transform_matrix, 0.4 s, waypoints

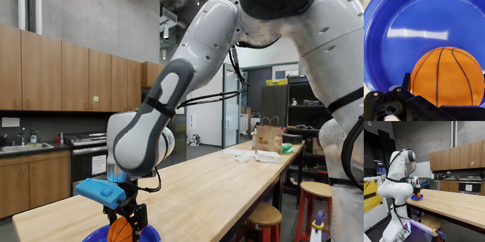R 495 183 39, -1 0 -100, 99 12 -1, 88. Camera 85 464 392, 61 -79 -6, -79 -61 3
matrix: -0.124 0.992 -0.014 0.495 0.992 0.124 0.000 0.183 0.002 -0.014 -1.000 0.039; gripper: 0.088

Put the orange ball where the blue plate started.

matrix: -0.119 0.993 -0.004 0.496 0.993 0.119 -0.001 0.181 0.000 -0.004 -1.000 0.037
